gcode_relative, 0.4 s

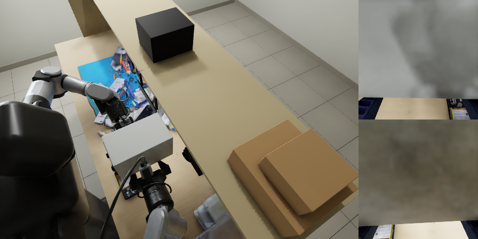R 293 -33 245, 6 93 -36, 100 -6 3, 103. L 292 52 246, 6 -94 -35, -100 -6 -1, 102. Camera 261 -369 1060, 28 48 -83, 87 -49 1

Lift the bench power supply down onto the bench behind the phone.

T1 G91 G1 X0.2 Y-0.7 Z-21.0 A0.0 B0.0 C0.0 S103.3
T2 G91 G1 X-0.4 Y-0.9 Z-21.0 A0.0 B0.0 C0.0 S103.3
